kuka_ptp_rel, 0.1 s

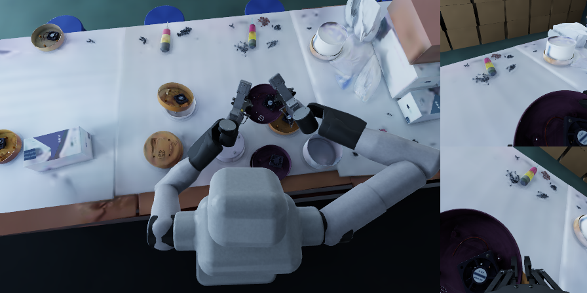R joints -68 121 55 -116 96 27 -36, 538 -188 215, 78 11 -61, 41 -83 37, 10. L joints -31 11 46 -105 -54 51 45, 532 -46 186, 80 -33 -49, -40 -92 -3, 4. Camera -10 60 1136, 32 1 -95, -3 -100 -2

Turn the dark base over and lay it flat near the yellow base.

R: PTP_REL {A1 0.85, A2 -1.13, A3 0.08, A4 -1.49, A5 0.28, A6 0.87, A7 -0.44}
R: GRIP(28.0)
L: GRIP(0.0)
